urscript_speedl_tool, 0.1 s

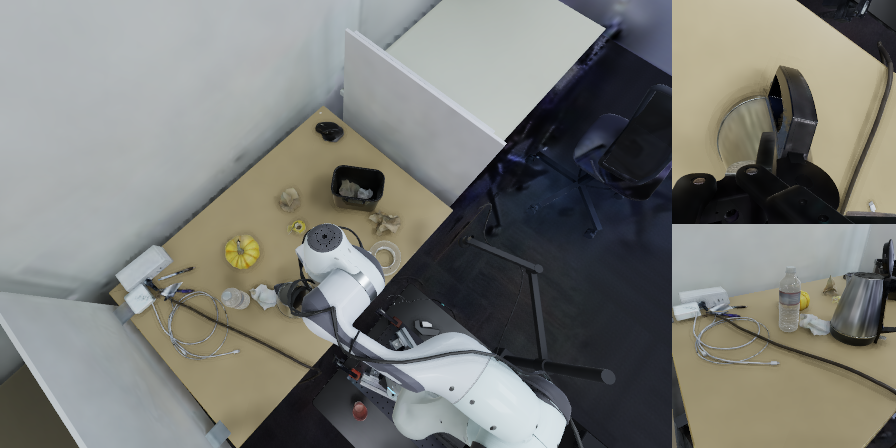R -30 954 91, 0 97 -24, -17 -24 -96, 83. Camera 1300, -1 95 30, 100 1 0

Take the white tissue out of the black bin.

speedl(in_tool([0.032, -0.145, -0.008, -0.02, 0.14, -0.36]), a=5)
rq_move(14)
